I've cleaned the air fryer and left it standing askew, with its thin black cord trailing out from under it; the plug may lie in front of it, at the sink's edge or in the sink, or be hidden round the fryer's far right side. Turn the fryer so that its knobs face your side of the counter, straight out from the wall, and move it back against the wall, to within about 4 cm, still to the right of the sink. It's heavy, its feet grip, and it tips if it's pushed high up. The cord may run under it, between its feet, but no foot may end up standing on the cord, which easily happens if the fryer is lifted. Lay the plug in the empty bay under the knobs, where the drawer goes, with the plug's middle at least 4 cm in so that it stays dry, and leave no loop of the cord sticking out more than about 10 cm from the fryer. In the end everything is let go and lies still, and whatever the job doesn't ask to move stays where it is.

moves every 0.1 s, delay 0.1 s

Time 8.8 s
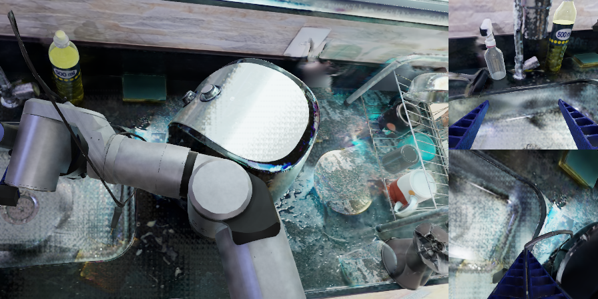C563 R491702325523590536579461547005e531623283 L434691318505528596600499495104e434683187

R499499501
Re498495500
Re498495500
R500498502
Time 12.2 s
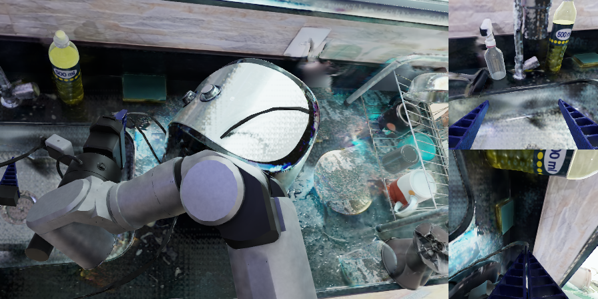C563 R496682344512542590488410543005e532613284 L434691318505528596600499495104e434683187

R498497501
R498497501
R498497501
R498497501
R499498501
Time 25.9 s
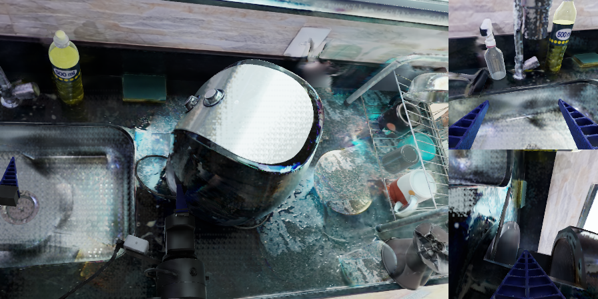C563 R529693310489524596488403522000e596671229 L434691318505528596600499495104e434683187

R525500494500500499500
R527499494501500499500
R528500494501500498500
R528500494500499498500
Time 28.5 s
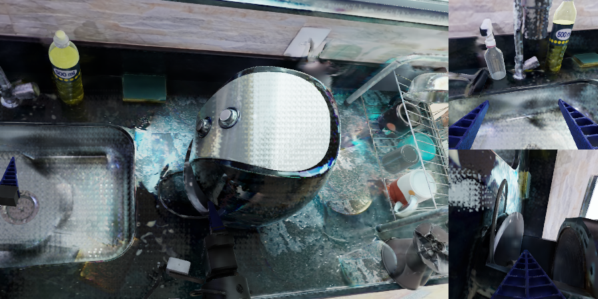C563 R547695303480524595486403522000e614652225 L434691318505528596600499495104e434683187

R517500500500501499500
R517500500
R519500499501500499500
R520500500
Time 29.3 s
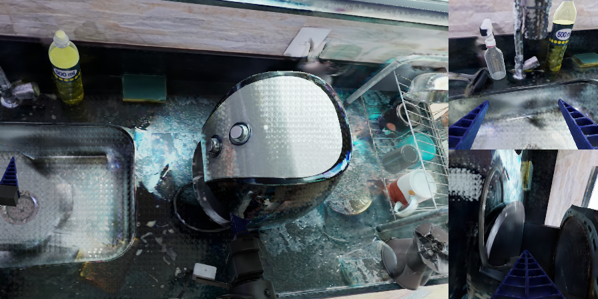C563 R557695302477525594486403522000e620639225 L434691318505528596600499495104e434683187

R521501500
R521501500500499498500
R516500500
R517500501
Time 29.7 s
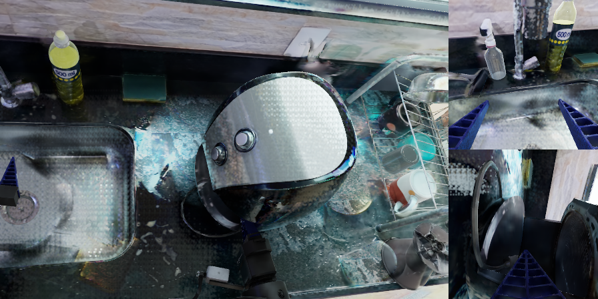C563 R562695301474524594486403521000e622633225 L434691318505528596600499495104e434683187

R519500501501499498500
R522501501
R520502501e502487502
R522502501500499497500
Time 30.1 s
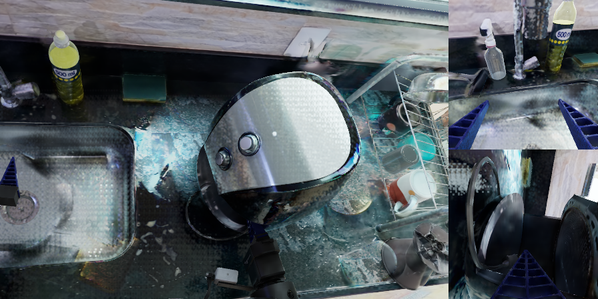C563 R567695301473524593485403520000e622629225 L434691318505528596600499495104e434683187

R520502501
R523502502500499497500
R517501501
R518502501500500498500
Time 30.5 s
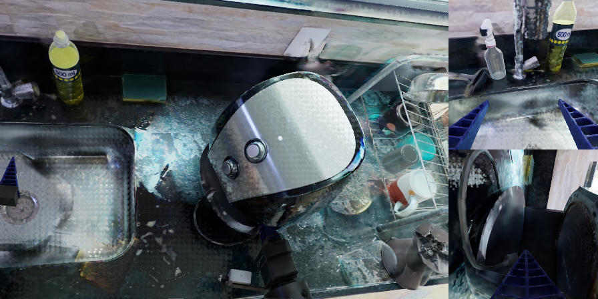C563 R572695301470524592484403520000e623624226 L434691318505528596600499495104e434683187

R519501502500499499500
R523502502
R519502502
R518501502501499498500
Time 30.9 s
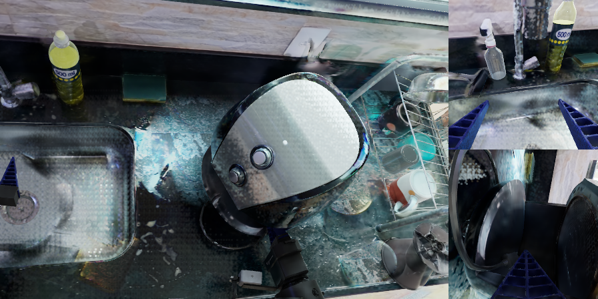C563 R576695301468524592484403520000e623621227 L434691318505528596600499495104e434683187

R520500502
R524501502500499497500
R518501502
R516500502
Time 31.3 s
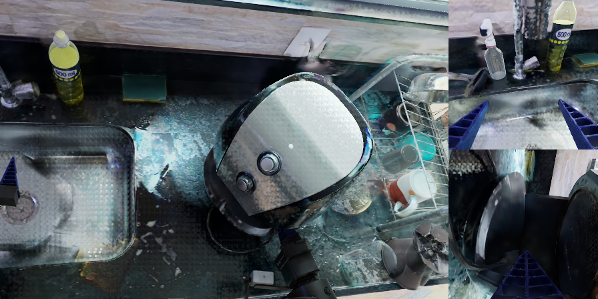C563 R581695301466524591483403519000e623618227 L434691318505528596600499495104e434683187

R517499502500499499500
R520500503
R518500503
R516500503500499499500
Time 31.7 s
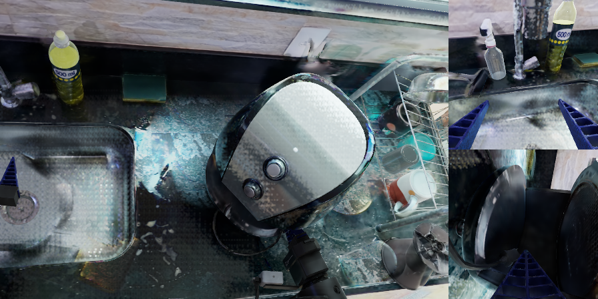C563 R585695302464524590483403519000e623617227 L434691318505528596600499495104e434683187

R516500503
R517500503
R516500503500500498500
R514500503
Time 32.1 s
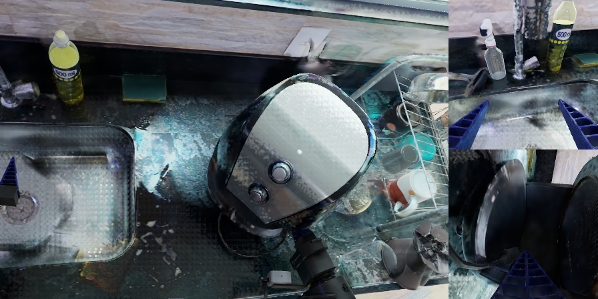C563 R589695302461524589483403519000e623616228 L434691318505528596600499495104e434683187

R513500503
R513500503
R512500503501500498500
R513500503
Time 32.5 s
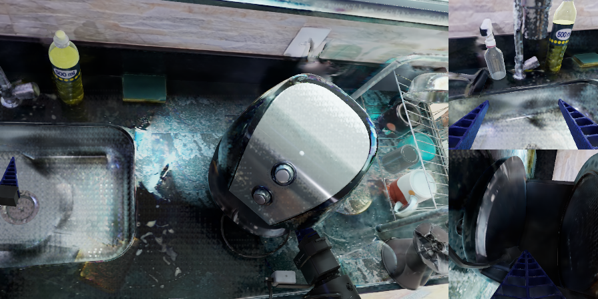C563 R591695302460524589482403518000e623616228 L434691318505528596600499495104e434683187

R513500503
R510499503
R510499503500500499500
R512499503
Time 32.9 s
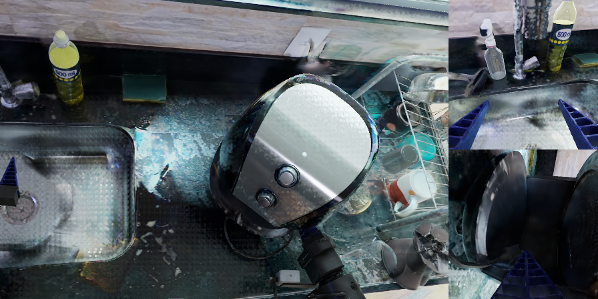C563 R592695303459524588483403518000e623616228 L434691318505528596600499495104e434683187

R513499503
R511499503
R510500503500500499500
R511499503
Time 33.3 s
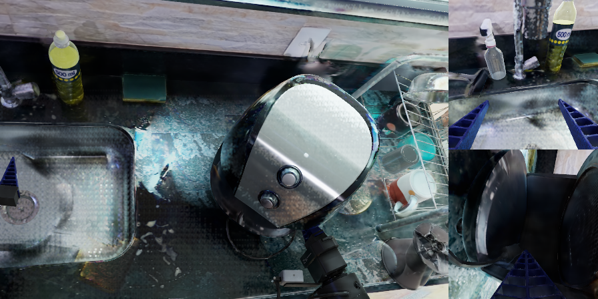C563 R594695303458524588482403518000e623615228 L434691318505528596600499495104e434683187

R513499504
R511499503
R509499502
R509500503
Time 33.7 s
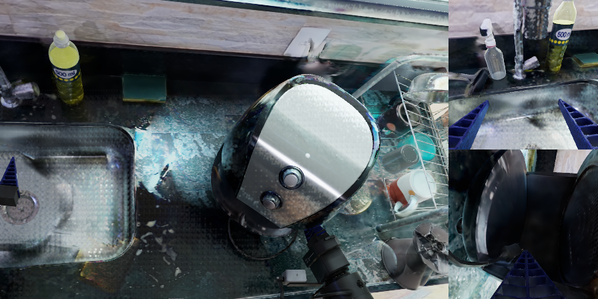C563 R595695303458524588482403518000e623615228 L434691318505528596600499495104e434683187

R509500503
R509500503
R500500500500500500500
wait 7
R502500497500502501500
R503499493499503502500
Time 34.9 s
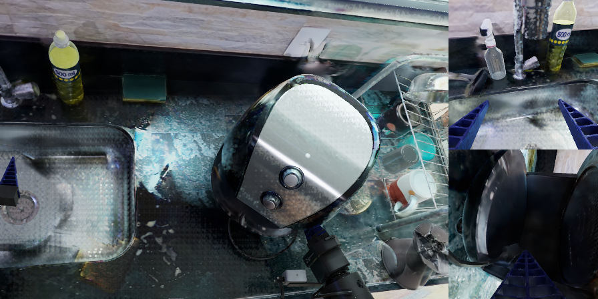C563 R595695303459523588483403518000e623615228 L434691318505528596600499495104e434683187

R504499487498506505514
R505499481498508508506
R503501479498511513506
R503502480498514517500
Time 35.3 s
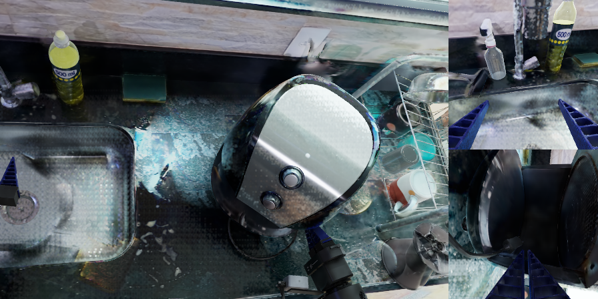C563 R598694298468521592496402521006e624616226 L434691318505528596600499495104e434683187

R500502485498516522508
R499502489499517526506
R497502492500518527510
R497502494500518527507
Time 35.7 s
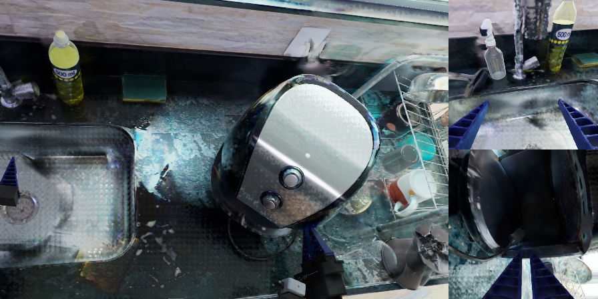C563 R599695293487514598535408518017e624622223 L434691318505528596600499495104e434683187

R497501495500518528510
R498501495500519528507
R497501496503519528511
R497501498505518528508
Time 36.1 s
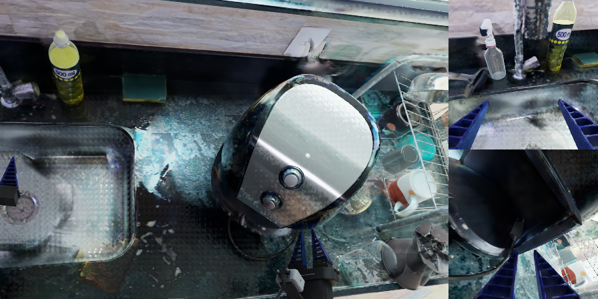C563 R599696291510511599572431501029e622630220 L434691318505528596600499495104e434683187

R498503500507518528511
R498502502509518527507
R498503503511518526510
R499502505513518525508
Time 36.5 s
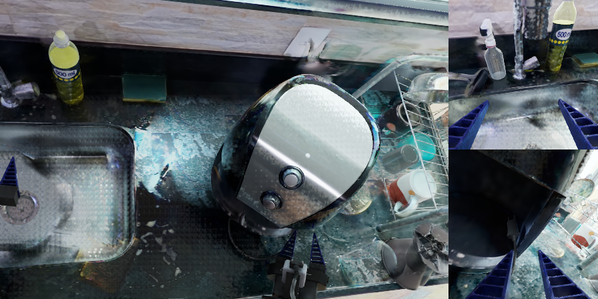C563 R600698291532508594590466472042e619642216 L434691318505528596600499495104e434683187

R499502504512516522500
R500501504510513519500e485525483
R500501503507509513500e488518481
R501500500504507509500
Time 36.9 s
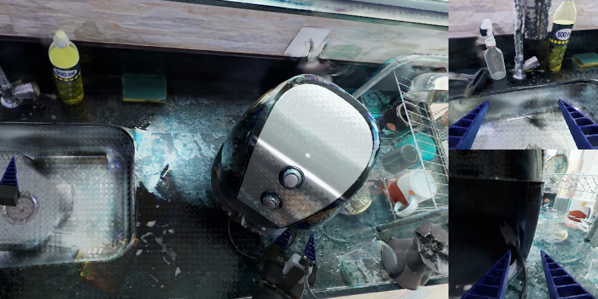C563 R600699293549507587587495452046e614652213 L434691318505528596600499495104e434683187

R500499500502503505500
hold
Re498502495
Re498502495
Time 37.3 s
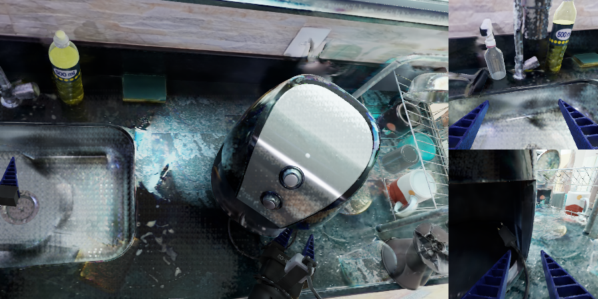C563 R600699293551508586586500449046e612654211 L434691318505528596600499495104e434683187

hold
hold
hold
hold
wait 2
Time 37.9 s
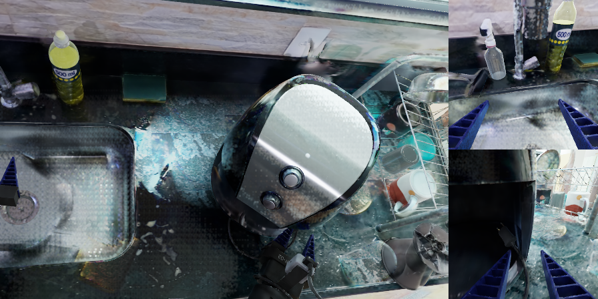C563 R600699293551507586586500449046e612654210 L434691318505528596600499495104e434683187

hold
R502501503
R503502506
R507504512
R510505516e497504499
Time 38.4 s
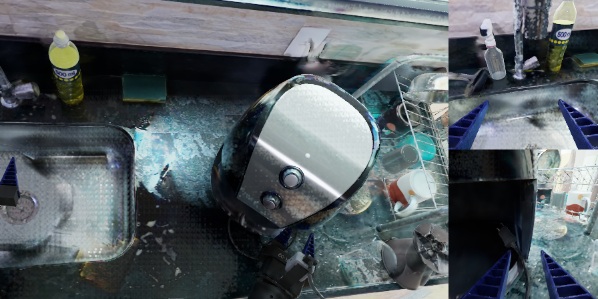C563 R601700295550508586586500449046e612654210 L434691318505528596600499495104e434683187

R511503517e498503499
R511504513
R509502513
R508500513
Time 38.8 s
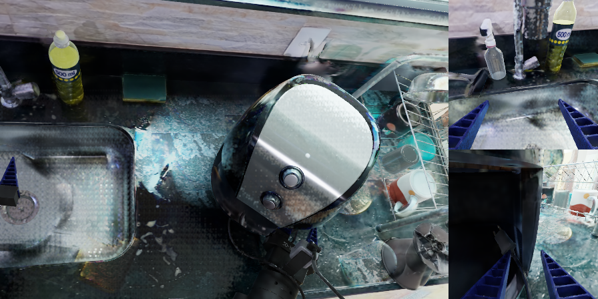C563 R604701301551508586586500449046e612655211 L434691318505528596600499495104e434683187

R506500509
R504501506
R503501503500500500460
R502501502500500500460
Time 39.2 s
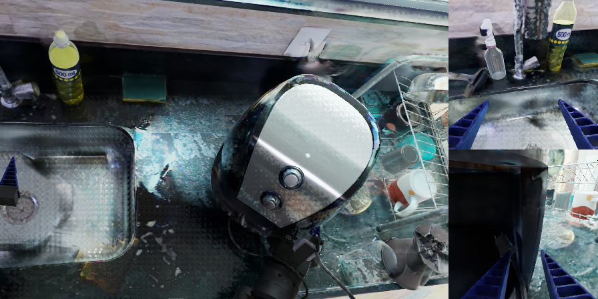C563 R606701304550507586586500449033e612654212 L434691318505528596600499495104e434683187

R502501501500501499468
R498500502500499500486
R498500502500499500486
R498500502500499500486
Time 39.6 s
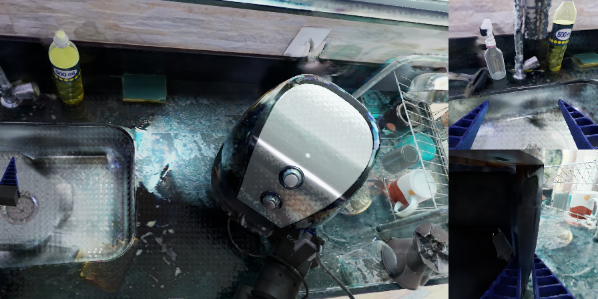C563 R607701303552507585585500448016e612655213 L434691318505528596600499495104e434683187

R498500502
R498500503
R498500503
R498500502
R498500502
R498500503
R498500503
R498500502
R497500503
R496498503
R493497504500501500490
R490495505
R486495507501501501490
R482496510502501501490
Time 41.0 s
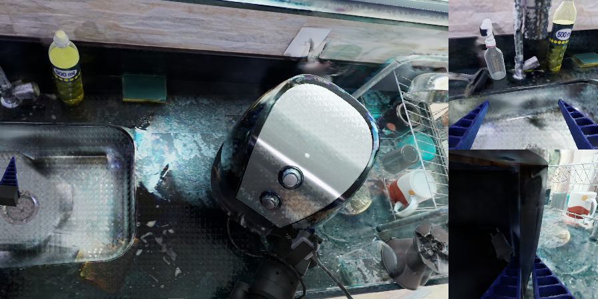C563 R606701303555508583583498445016e610657213 L434691318505528596600499495104e434683187

R480496513502501502490
R479494515
R481493514e488513501
R483494515502498501490e488513500
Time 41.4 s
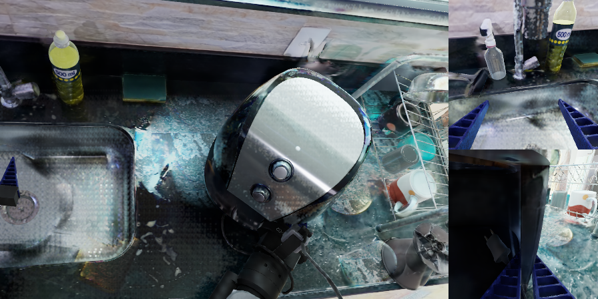C563 R601701306558509581581498442015e606663215 L434691318505528596600499495104e434683187

R484495516503498501490
R484495517503497500490
R482493521502495500490e493507509
R483493524502495501490
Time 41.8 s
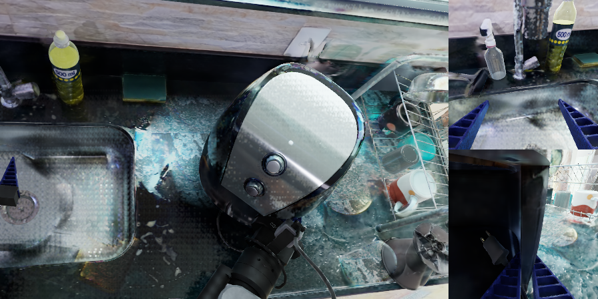C563 R598701307558508581581499442015e603666215 L434691318505528596600499495104e434683187

R478492533502493500490e492508514
R478492535502493500490e492508515
R476491544503491500490e494507521
R481491539503490501490
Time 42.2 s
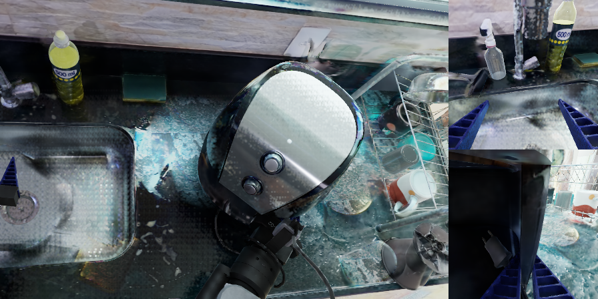C563 R595700315554507584584499446016e603666216 L434691318505528596600499495104e434683187

R491496519501493501490
R492497515501495501490
R492494517502494500490
R492493520502492500490
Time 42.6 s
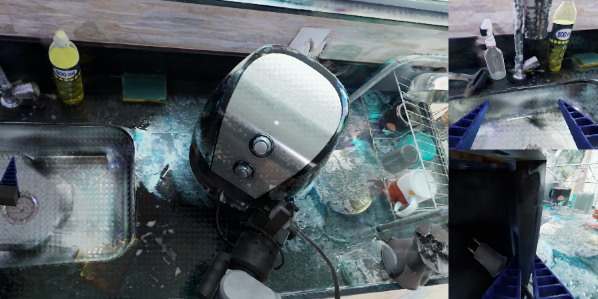C563 R594701319550509586587499450015e604665220 L434691318505528596600499495104e434683187

R492492522502491500490
R492492519503492500490
R493493519503492500490
R494493520502491500490
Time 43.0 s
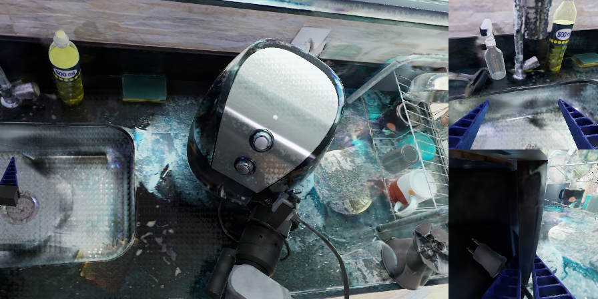C563 R594702325542509590591499458015e607662222 L434691318505528596600499495104e434683187

R494492521502491500490
R493493518502492500490
R493494518502492500490
R494494519502491501490
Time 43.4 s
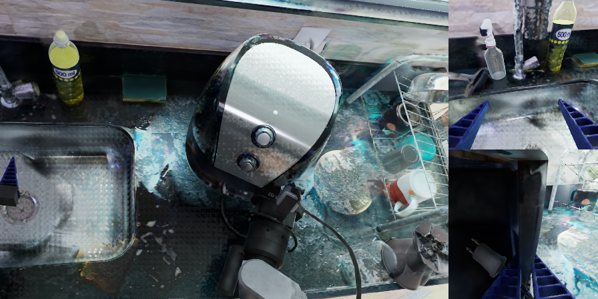C563 R594702330534509594594499466015e609659224 L434691318505528596600499495104e434683187

R494492520502490501490
R493489520502491500490e507489508
R494489521502490499490
R494486529502487499490e509484512
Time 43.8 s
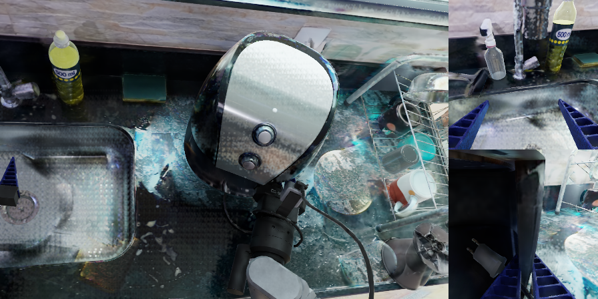C563 R594702334525509596597500475016e612655225 L434691318505528596600499495104e434683187

R496487526502489499490
R496491517502493500490
R495490517503492499490
R494490518503492500490
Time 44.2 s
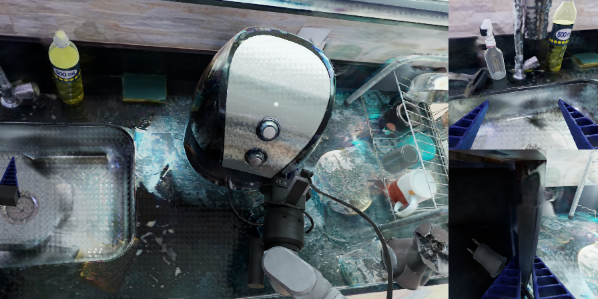C563 R594702341514510599599500486015e614651228 L434691318505528596600499495104e434683187

R495491517503492499490
R495491515502493499490
R495489513502494499490
R495489513502494500490
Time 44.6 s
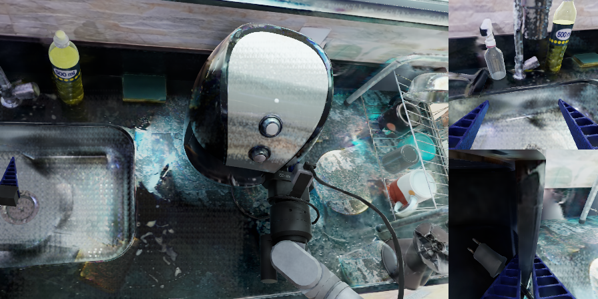C563 R594702345506510599600500494015e614650230 L434691318505528596600499495104e434683187

R495490513502494500490
R495491512503495500490
R495492511503495499490
R495492510502496499490
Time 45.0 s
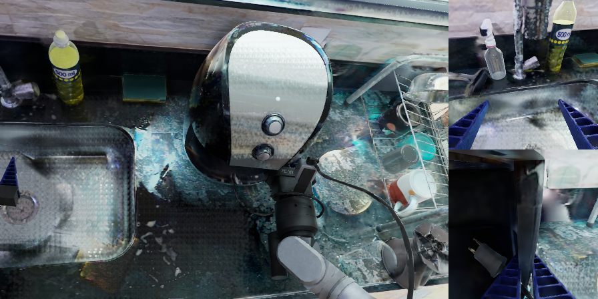C563 R594702349499509600600501500015e615649231 L434691318505528596600499495104e434683187

R495492509502496499490
R495493509502496500490
R496492509502497500490
R496491509502497500490
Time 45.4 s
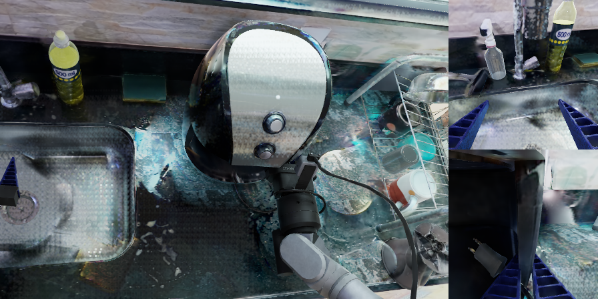C563 R594702350496509600600500504015e615648233 L434691318505528596600499495104e434683187

R496489509502496500490
R496490509502496499490
R496491509502496499490
R496492509502497500490
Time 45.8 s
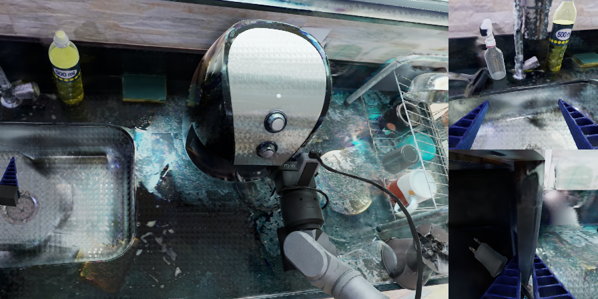C563 R593702352492509599600501508016e615648234 L434691318505528596600499495104e434683187

R496492508502497500490
R496492509502497500490
R496493508502497499490
R496493506
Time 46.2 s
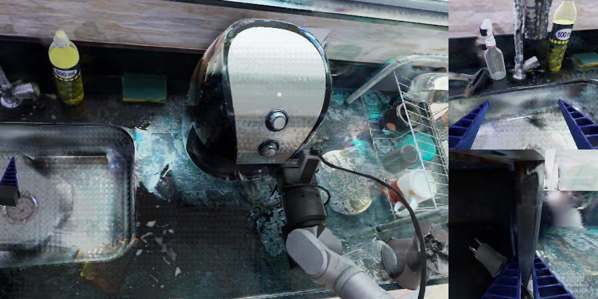C563 R593702354489509599599500511015e614648235 L434691318505528596600499495104e434683187

R497493504
R497493504
R497493504
R500500500500500500490
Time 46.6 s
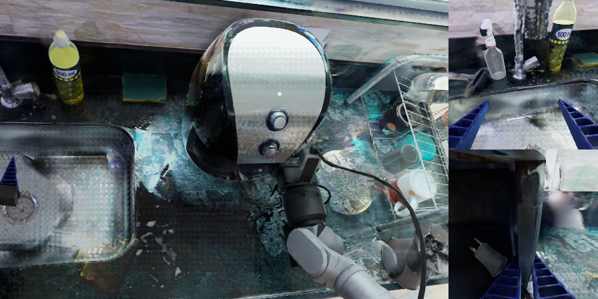C563 R593702354488509599599500512015e614647236 L434691318505528596600499495104e434683187

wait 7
R500499500500500500516
R500499500500500500516
R500500500500500500513
hold
hold
